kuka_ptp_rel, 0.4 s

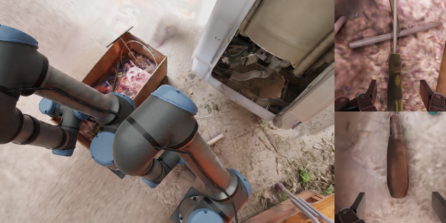R joints -7 -138 -144 16 89 67, 176 127 64, 2 8 -100, 26 -96 -7, 88. L joints 27 -115 -156 -17 84 105, 56 448 133, 23 -23 -94, 18 -94 28, 61. Camera 76 1 1232, 20 15 -97, 60 -80 0

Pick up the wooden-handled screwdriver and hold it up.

R: PTP_REL {A1 -0.84, A2 -3.58, A3 1.25, A4 2.29, A5 0.56, A6 -2.99}
R: GRIP(66.6)
L: PTP_REL {A1 -0.67, A2 4.94, A3 1.06, A4 -5.93, A5 -0.18, A6 -0.63}
L: GRIP(60.3)
